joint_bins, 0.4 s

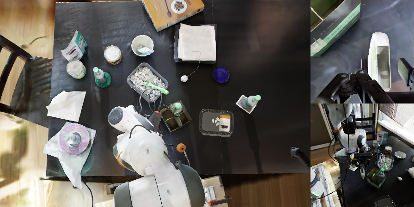R joints -9 19 11 -145 -41 144 -22, 383 -21 72, -18 -33 -92, -89 45 2, 48. Camera 283 -24 1352, 18 -4 -98, -20 -98 0

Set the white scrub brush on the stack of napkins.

129 133 125 129 123 132 132 139
